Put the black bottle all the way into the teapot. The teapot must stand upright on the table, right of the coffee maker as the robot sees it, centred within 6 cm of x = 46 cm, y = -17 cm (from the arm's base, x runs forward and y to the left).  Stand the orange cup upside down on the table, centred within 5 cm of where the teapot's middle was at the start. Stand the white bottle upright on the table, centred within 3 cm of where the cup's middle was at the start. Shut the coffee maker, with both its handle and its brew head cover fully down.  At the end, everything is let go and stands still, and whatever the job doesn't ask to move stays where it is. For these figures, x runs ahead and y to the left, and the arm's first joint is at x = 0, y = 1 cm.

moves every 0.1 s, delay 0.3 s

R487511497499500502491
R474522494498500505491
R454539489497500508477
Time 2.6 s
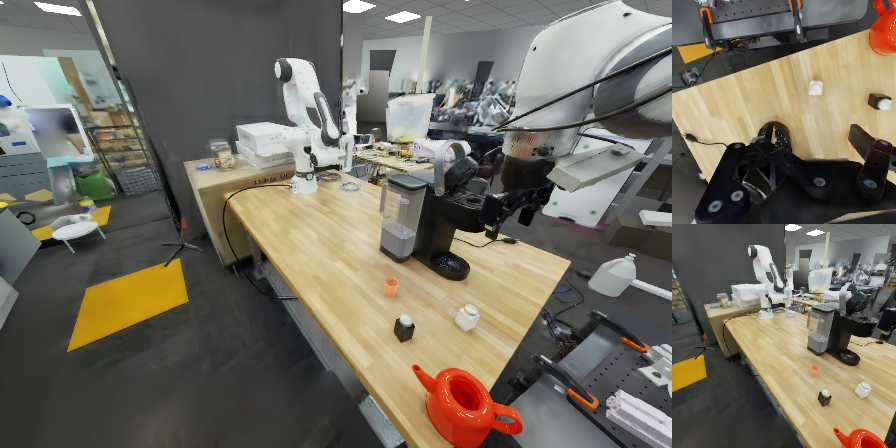C531 R592567349515599505408516465088e666456273

R440552485496501510484
R431560482495502510479
R427563481494502509488
R424563482494502507492
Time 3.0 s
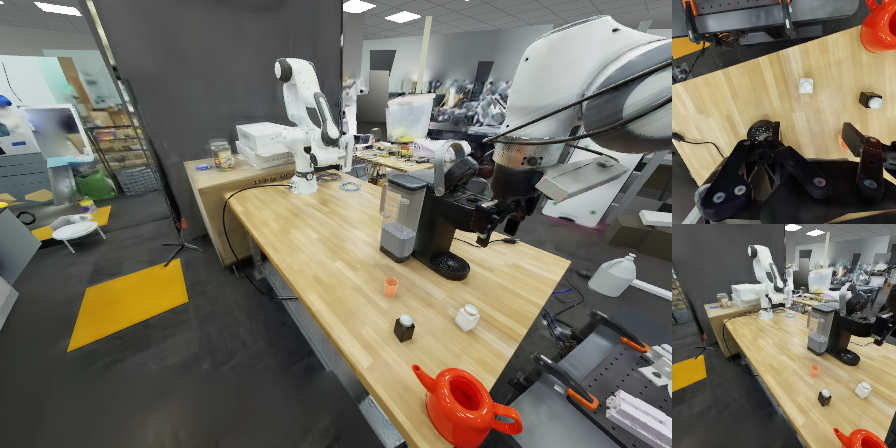C531 R587571348512599506408513463076e664456275

R422562485496502505500
R425565489497502503500
R428569490497502502500
R446564494497502501500
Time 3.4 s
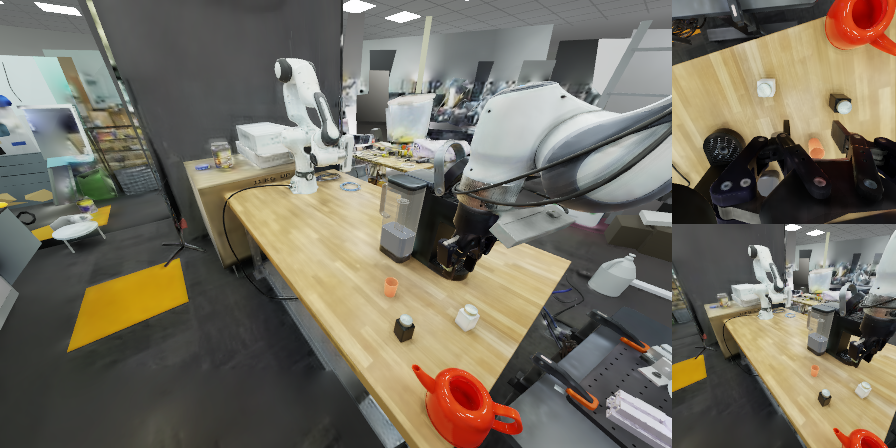C531 R566590341502600502407503462054e650457293

R462559500498502500500
R478539505
R486521508
R490506508
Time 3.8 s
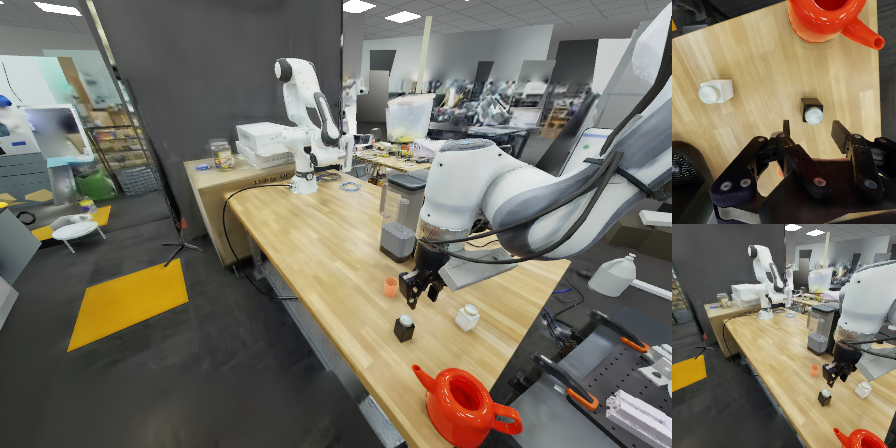C531 R549609336500600500407500462054e635466311

R492498507
R494497506
R496498505
R498499504
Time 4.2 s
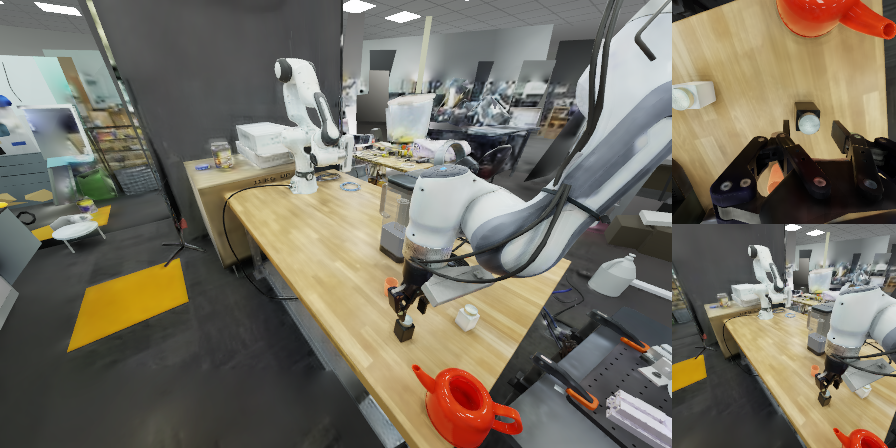C531 R546617336500600498407499463054e629472318

R500500503
hold
hold
hold
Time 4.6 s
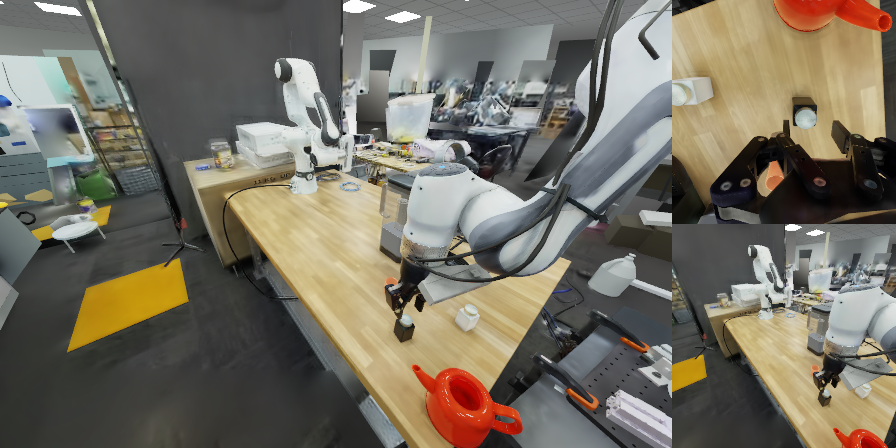C531 R544616337500600500407500464054e628472318

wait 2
R500510499
R500520498
R500528498
R498532498
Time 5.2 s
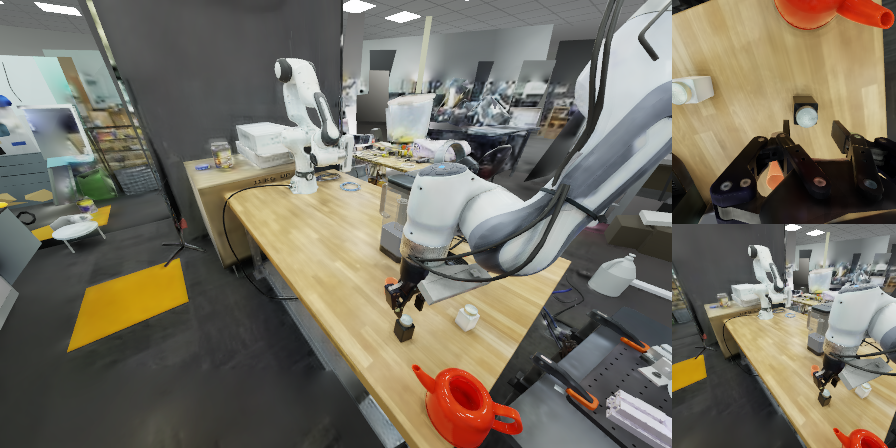C531 R545616338500600500407500464054e628472318

R496524499499501502487
R495514500499501502487
R494506501500500502491
R494501501
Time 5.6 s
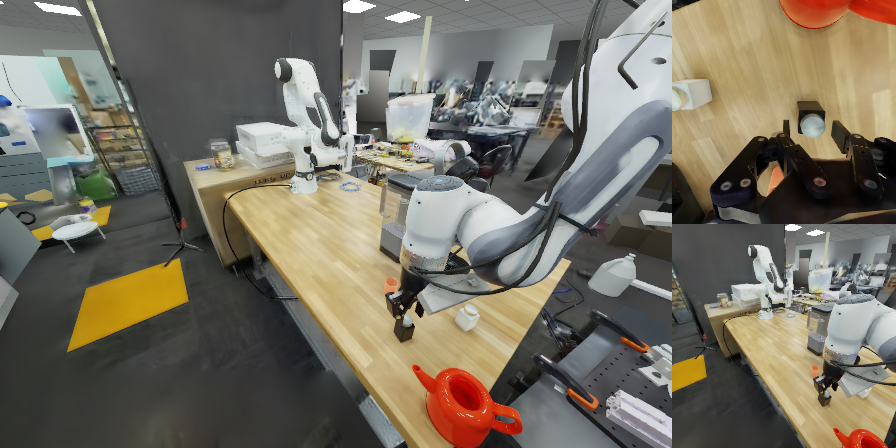C531 R546622337502600501407502464054e626474319

R495500500
R496500500
R498501500500500501460
R499501500500500501460
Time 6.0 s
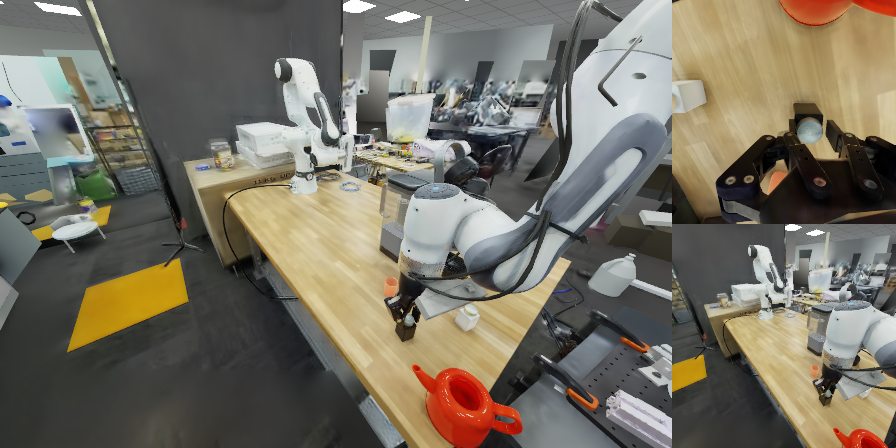C531 R545625337501600500407501464042e624476321

R500501500500500501462
R501501500499500500469
R501486499499500500470
R501471499499500500471
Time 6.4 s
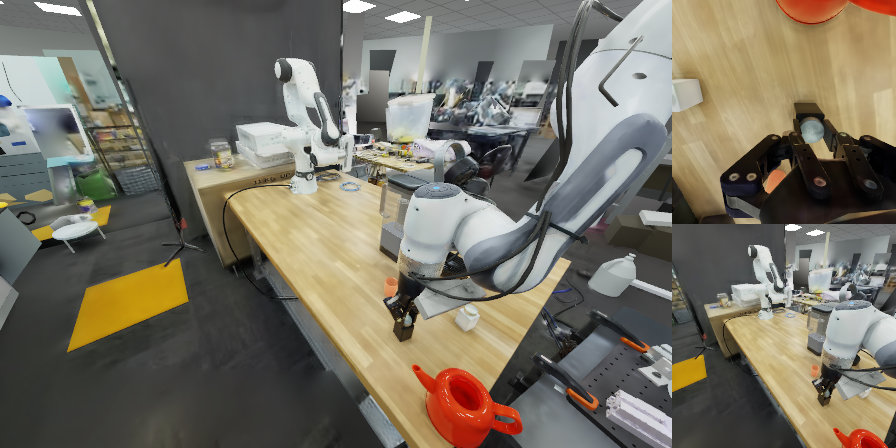C531 R544625337500600500407500464031e623476321

R504447491498495499471
R509427482497489497490
R520425460494475493490
R531432442492462490490
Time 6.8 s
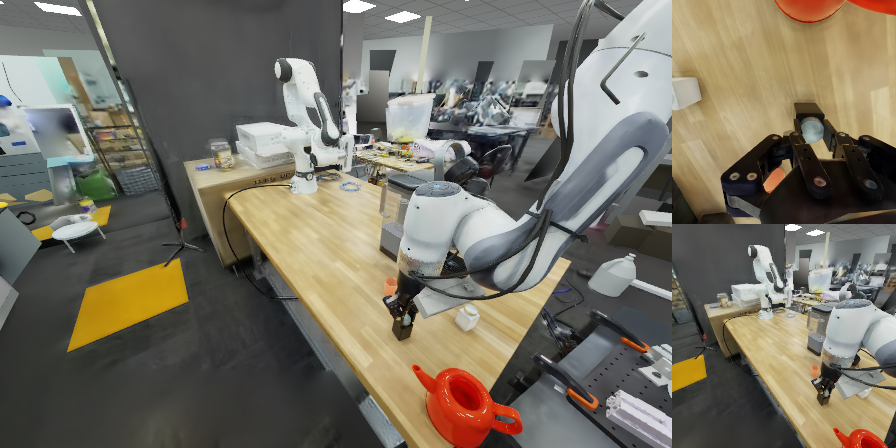C531 R543623337499600500407499464030e625475320

R540448426490454488490
R544460420488450487490
R542474427489455489490
R538482437490462491490
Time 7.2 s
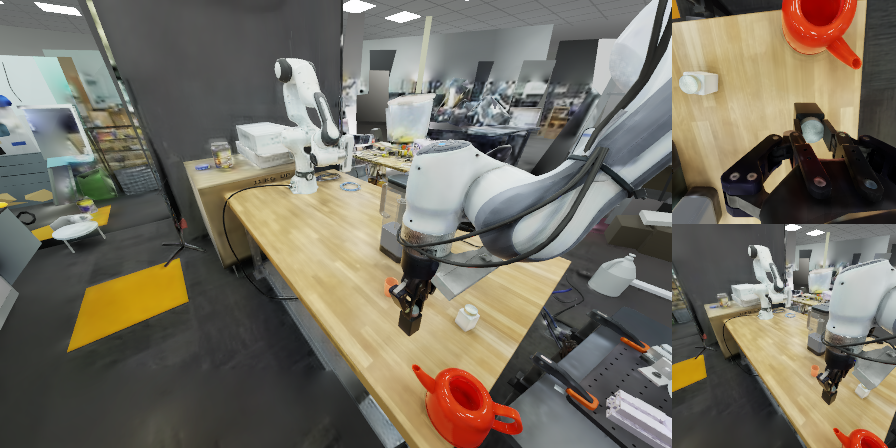C531 R544605327505600496418501442030e633467312

R532493451493474493490
R528500460494483495490
R521501474496490497490
R516498485497494498490
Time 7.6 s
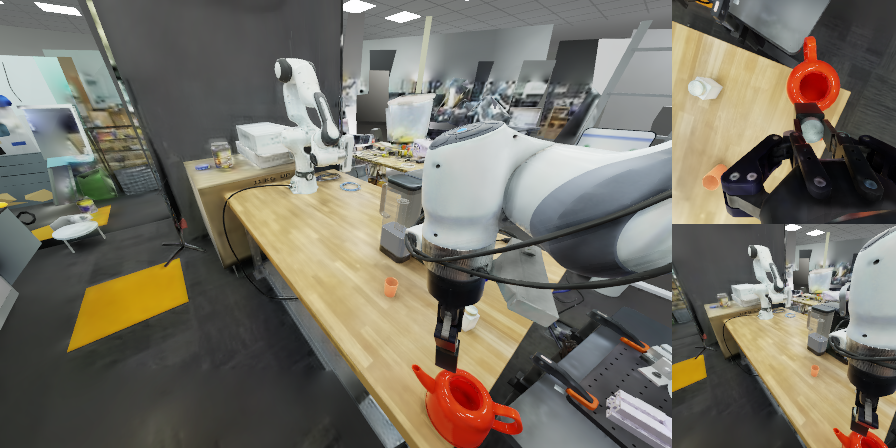C531 R552598307517598492447502415030e637463303

R511495493497497499490
R508494496498498499490
R508493496
R508493496
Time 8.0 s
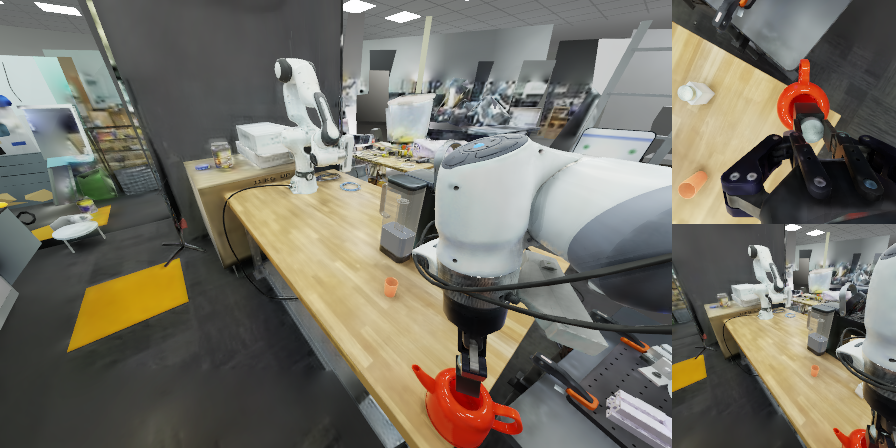C531 R557599298522597492459502409030e637462301

R508493497
R507494498
R505496499
R503499500
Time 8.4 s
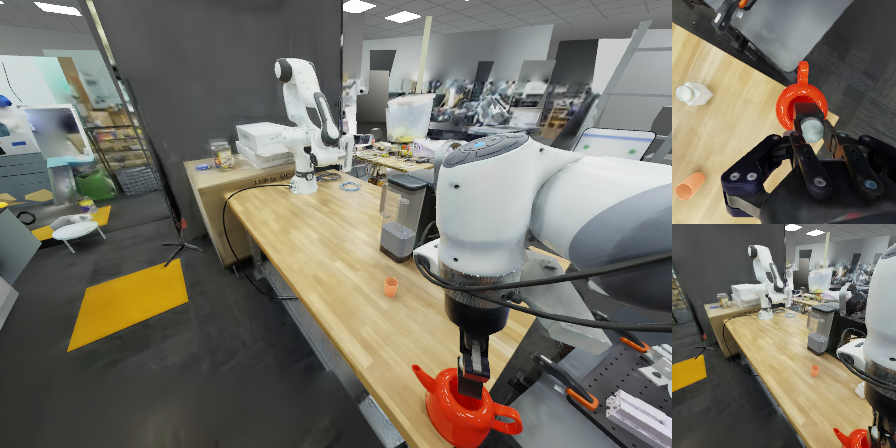C531 R557599298522597491460500408030e637462301

hold
hold
hold
R498501499
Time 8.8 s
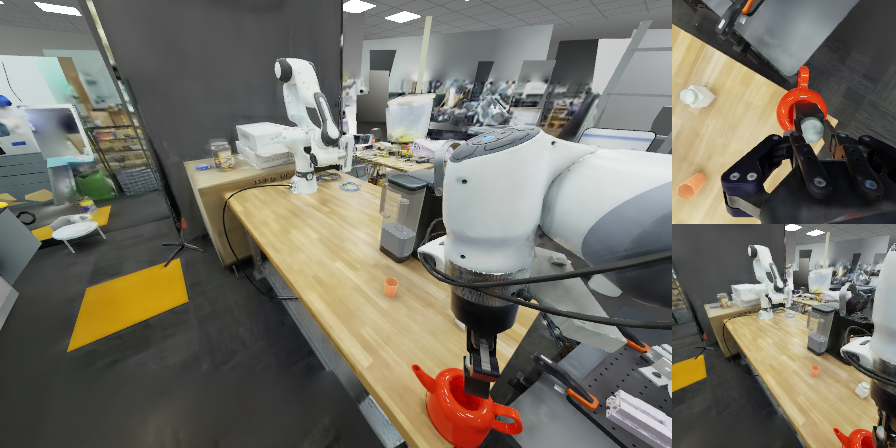C531 R559597297522597491461501408030e639461299

R498501499
R498501499
R498501499
R498501499
R498501499
R497507499
R496512500
R495517500499500500490
R493521502
R490521505
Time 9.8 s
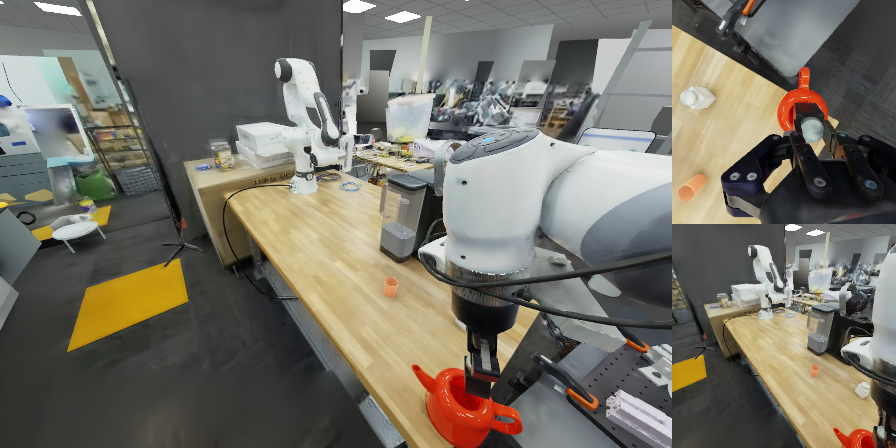C531 R559598297523597491461501408030e639461299

R488520507
R489520506503501504490
R491521504505501507490
R496523502507501511490
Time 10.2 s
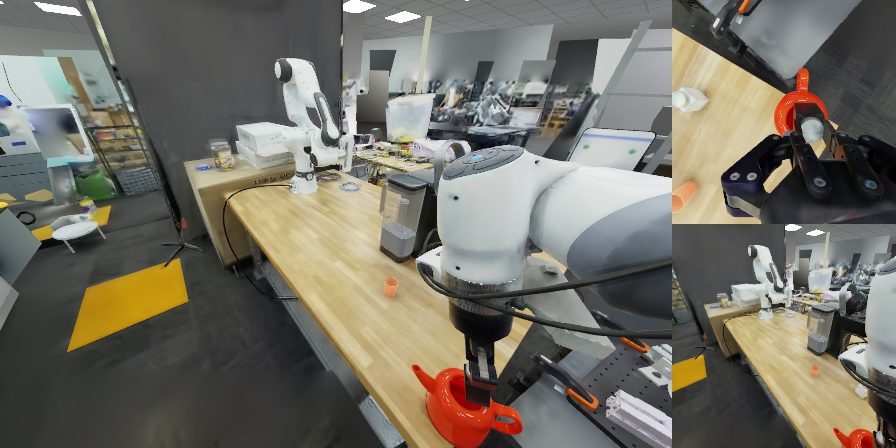C531 R560602296524596488462498408030e636463302

R503525500510501515490
R507526499510501516490
R510524499511501516490
R508520501509501512490
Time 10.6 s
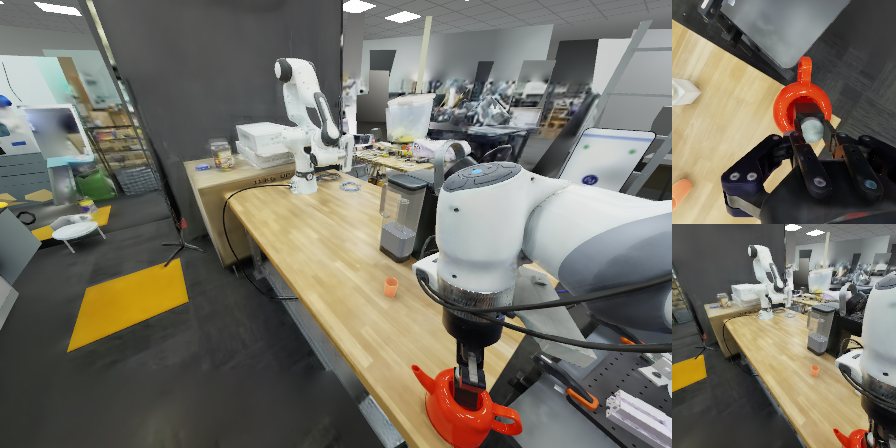C531 R557608297517598489461497408030e634464305

R506517502507501508490
R503510503505501505490
R500505502504500504490
R500503501503500503514
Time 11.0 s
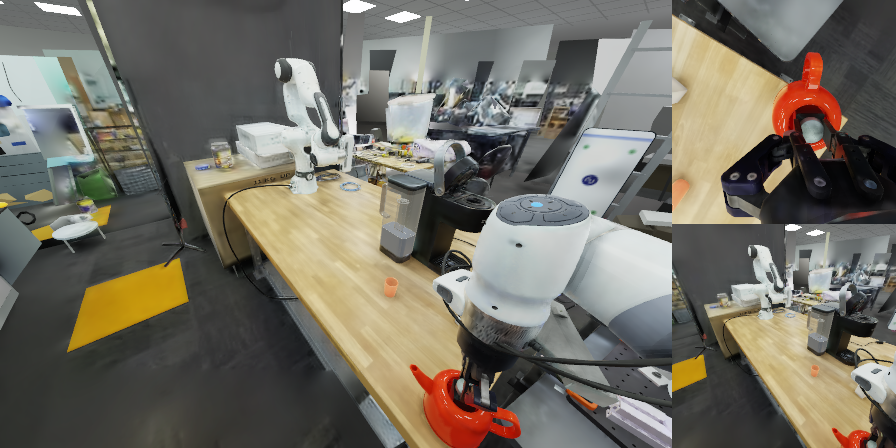C531 R559615296506600495461498408030e634464305

R500502501502500502508
R500502500502501502508
R500502500
R502490499
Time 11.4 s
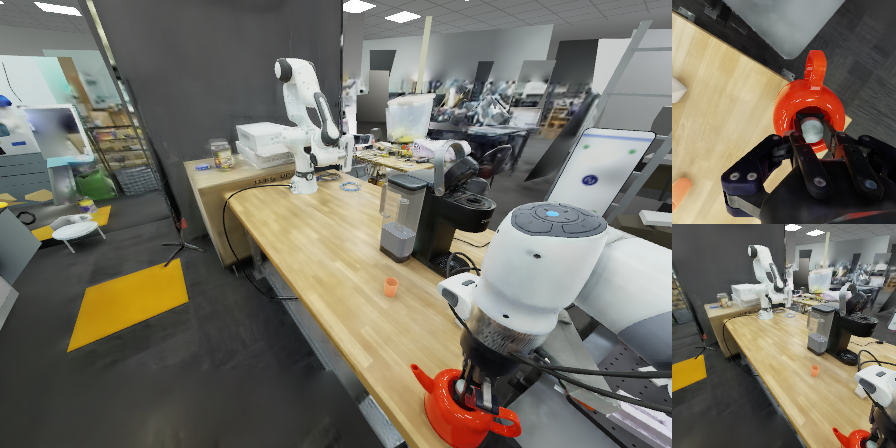C531 R560617296502600498461499408033e633464304

R503477498
R521477491
R539479485501501501500
R551488484
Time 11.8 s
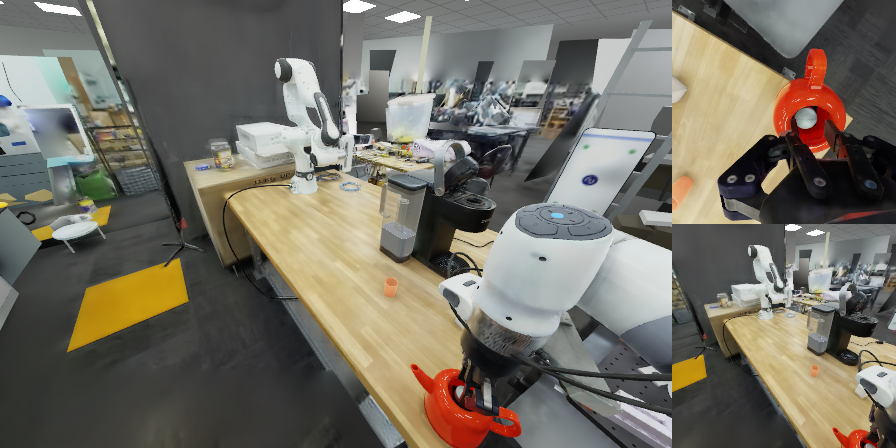C531 R559617296501600499460499408038e634464303

R554494486504500501500
R539496495504500501500
R523496503504499502500
R509495506503499502500
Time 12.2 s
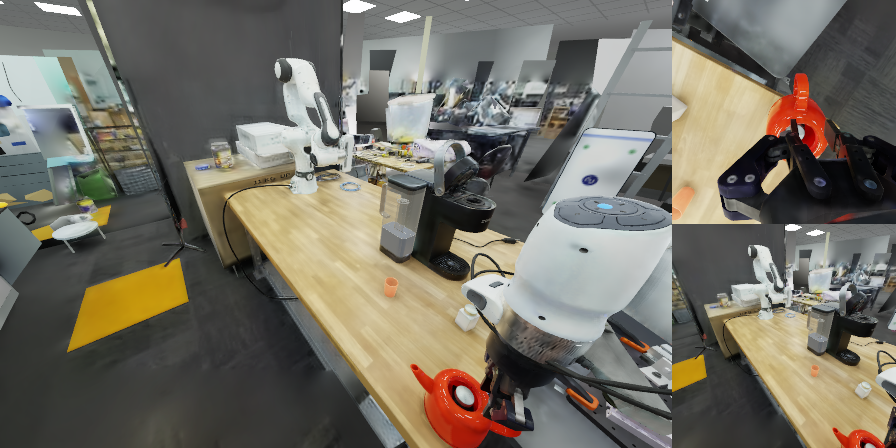C531 R565613291501600496459497409038e639460297

R502496505
R500497502
R500497501
R501497501
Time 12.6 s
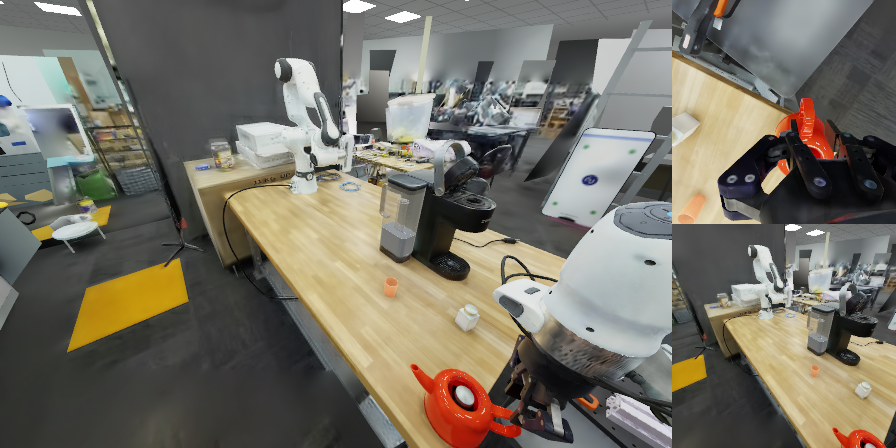C531 R575613289501600499458500409038e645458288

R501498502
R501499502
hold
hold
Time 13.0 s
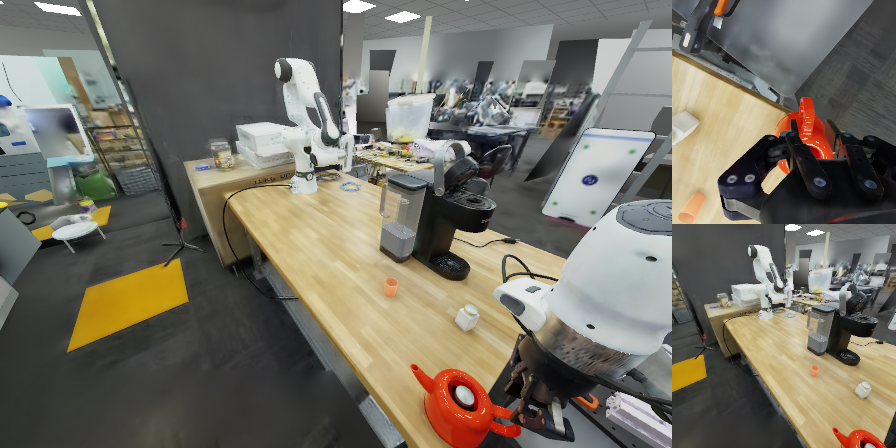C531 R575612289500600499459499409038e646458287

hold
hold
hold
R498509498
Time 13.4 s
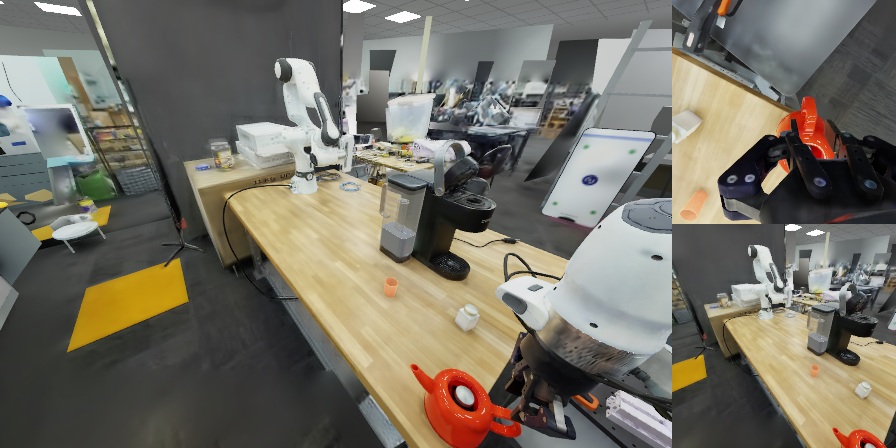C531 R575612290500600500459500409038e647458287

R497517497500502500500
R497527496499503499500
R497534494497504499500
R496538493496504499500
R495539492496504499500
R494538492497503498500
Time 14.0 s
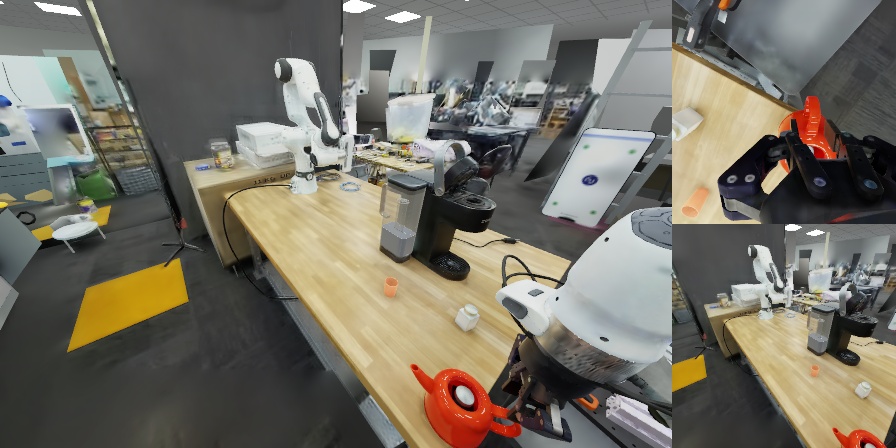C531 R575615291499600503460502409038e644459291

R495537493498503498500
R495528495
R495520497
R496513499500501499463
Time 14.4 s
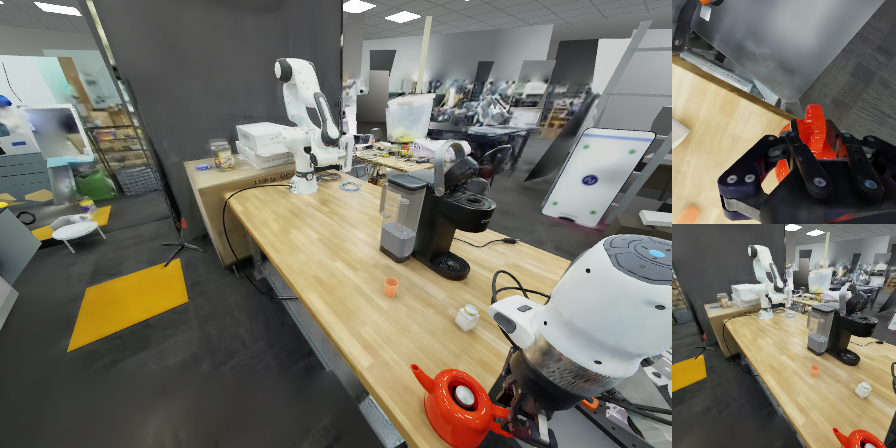C531 R575624290499600500458500409038e634463301

R497508500501501499463
R498507501501501499467
R499507501501501499476
R499506500501501499485
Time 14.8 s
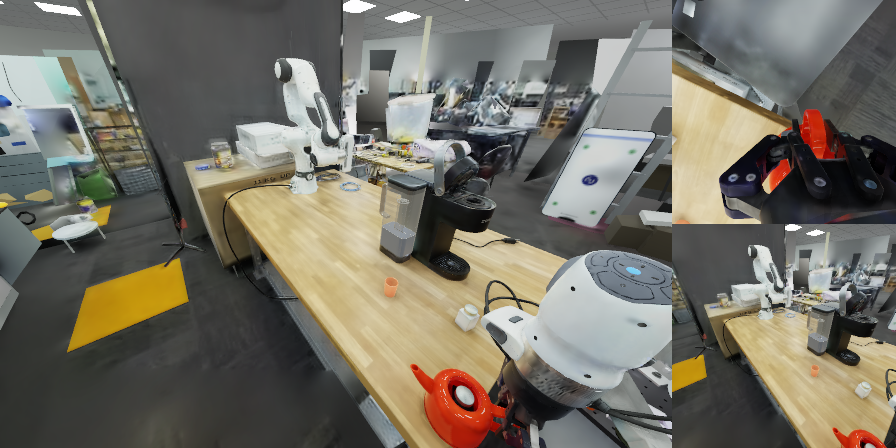C531 R574628289499600499457499410029e629466303

R500505500500501499491
R500500500500500500491
R500500500500500500491
hold
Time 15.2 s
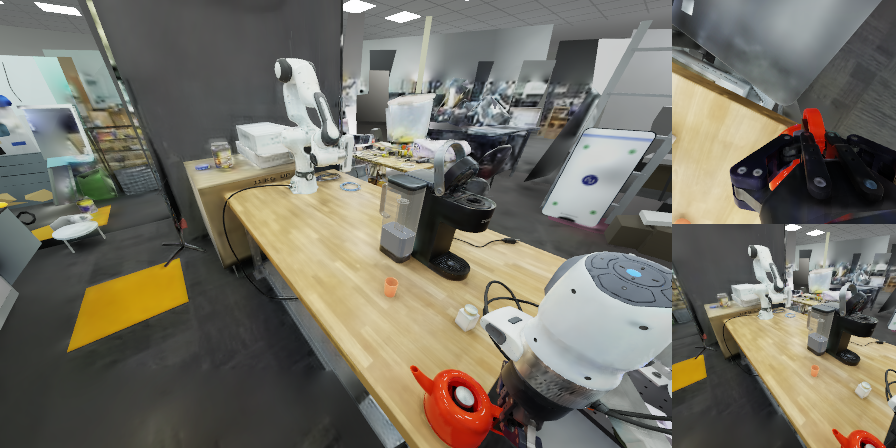C531 R574628289499600500457499410010e628467303

hold
R500487500
R500474500
R501462502
R504453507
R509451514504501500491
R514452519506502499491
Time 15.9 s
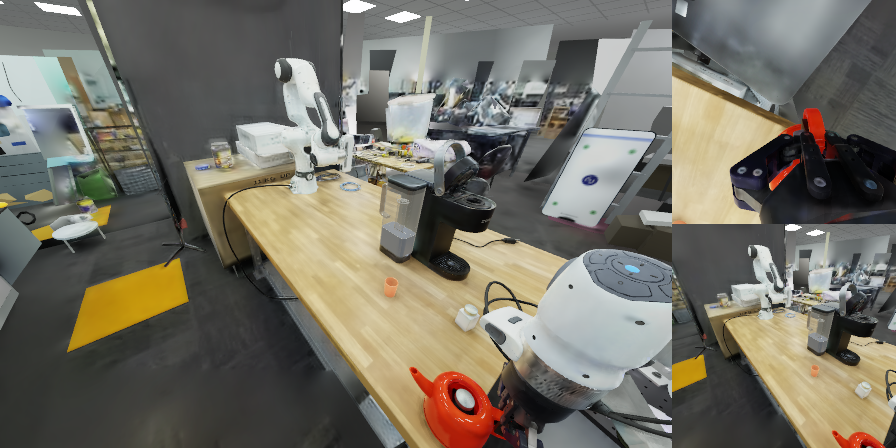C531 R573626287499600497456497410010e631466303

R519456524507506499491
R520457528507508499491
R527458542507521499491
R533458553506533500491
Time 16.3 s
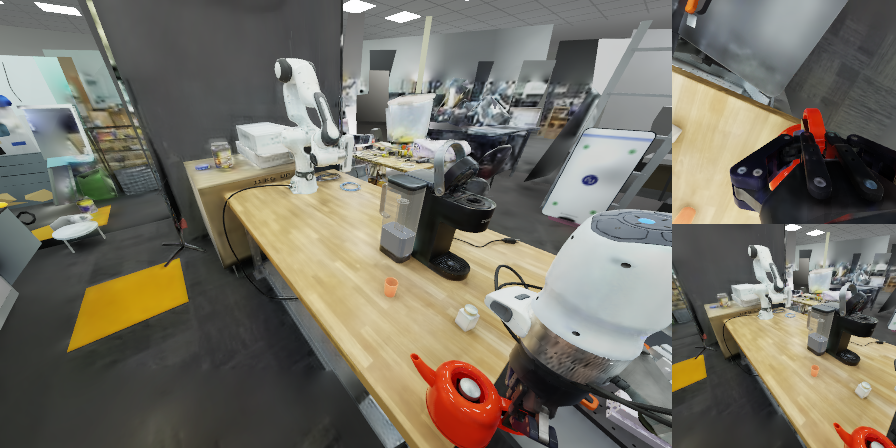C531 R572614286499600493453494412010e643459293

R542467567505546500491
R547476576504555500491
R551486578503559500491
R553492579502561500491
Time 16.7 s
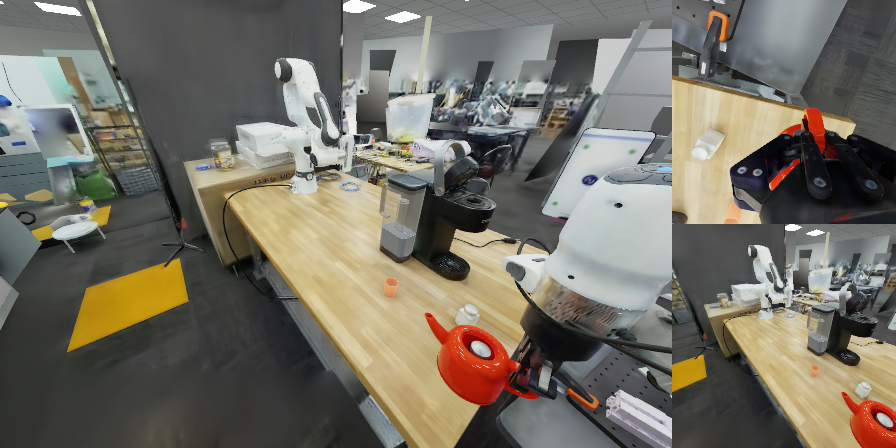C531 R577606295500600496438497422010e654457277

R553497576501557500491
R552500574500554500491
R551503572500547500491
R550507573500541500491
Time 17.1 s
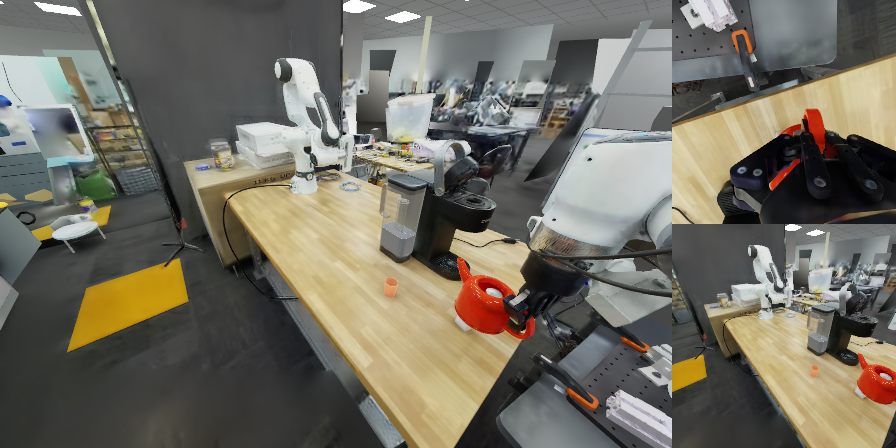C531 R592601321499600501404499474010e661457269

R551512572500533500491
R551517571500527500491
R549521569499520501491
R547524569498514501491
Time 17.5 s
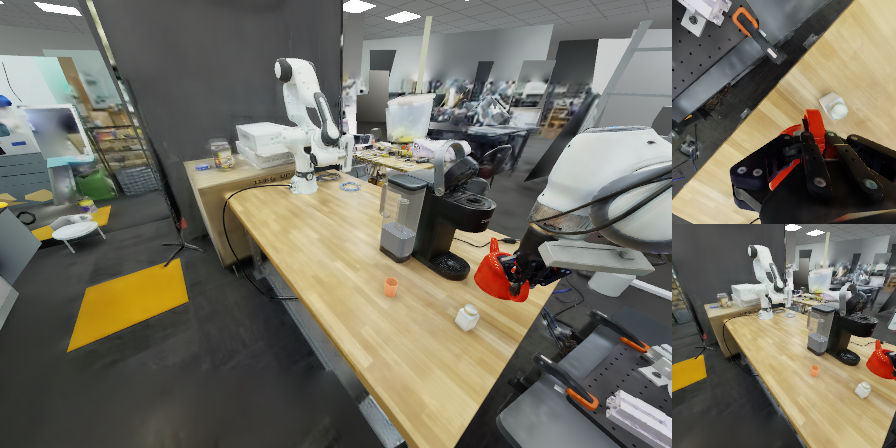C531 R608602343500600501402499521010e657457273

R545527568498509502491
R544529568498505502491
R545530569498503503491
R545531569498502503491
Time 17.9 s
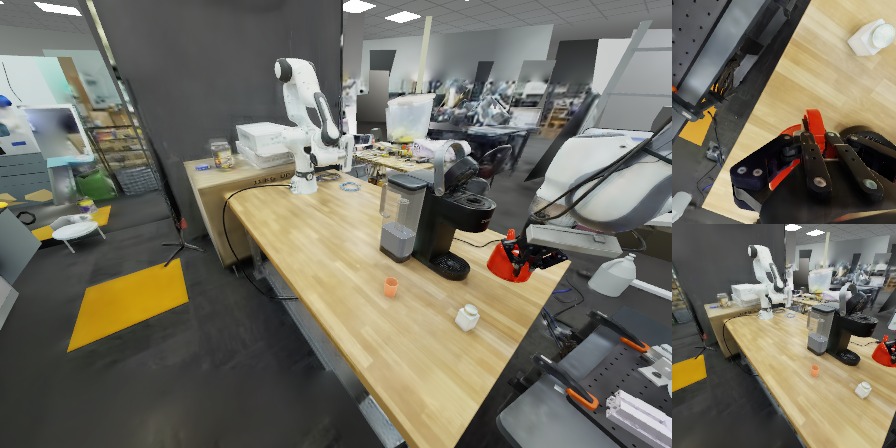C531 R625607363502600503408501539010e655456291

R540532563498502503491
R535533557499502502491
R520533540
R509532526
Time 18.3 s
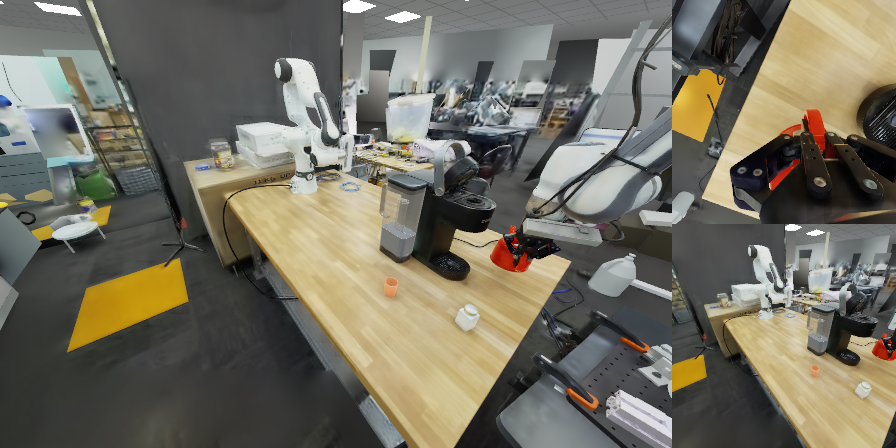C531 R641615382501600502409500542010e663460314

R500526514
R496520508
R495510506
R497503506
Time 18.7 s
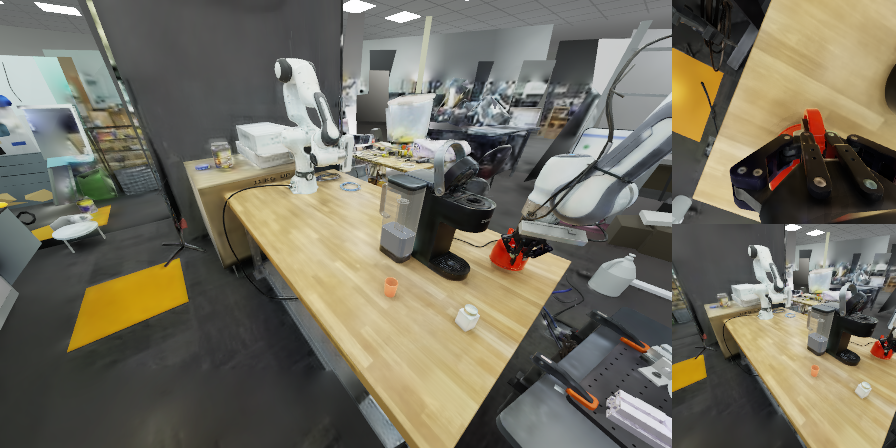C531 R649624393500600500410499543010e670467329

R499500505501500499531
R500499504501500500531
R501499503500500500529
R501501501500500500519
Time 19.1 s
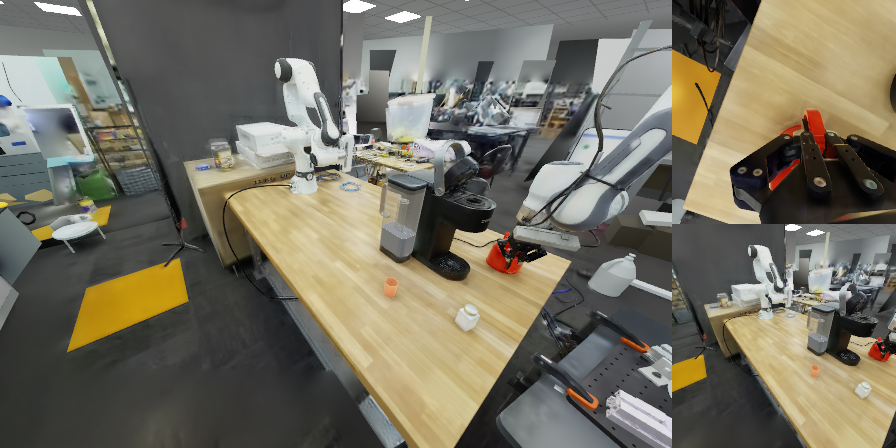C531 R648628393499600500410499543011e670469333

R502501499499500500511
R502502498
R501502498
R501502498
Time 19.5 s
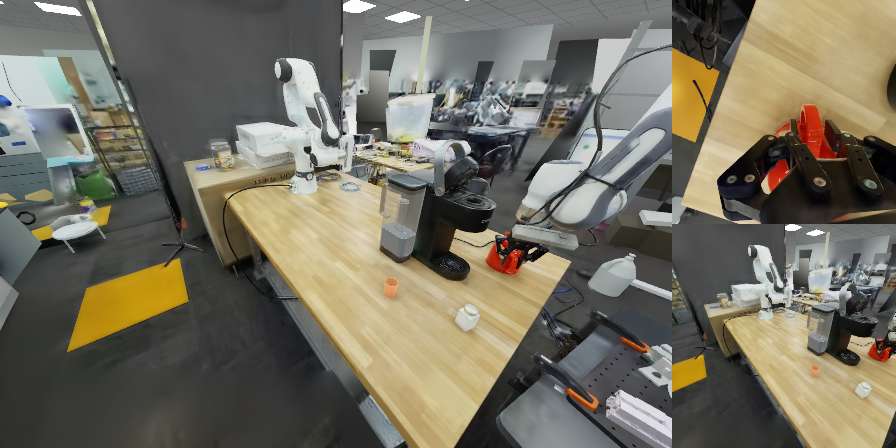C531 R648628395499600501409499542039e670469333

R501501498
hold
hold
hold
